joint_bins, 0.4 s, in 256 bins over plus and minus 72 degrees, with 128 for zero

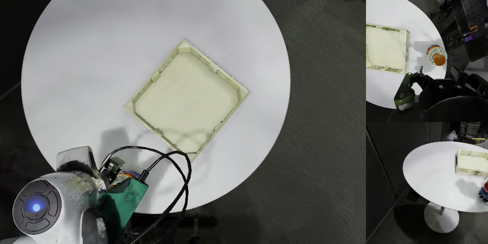R joints 10 -11 5 -147 -2 135 -43, 417 102 212, -1 -5 -100, -87 50 -2, 88. Camera 496 -78 963, 12 0 -99, 4 -100 0

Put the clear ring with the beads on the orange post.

132 139 133 148 128 119 138 255
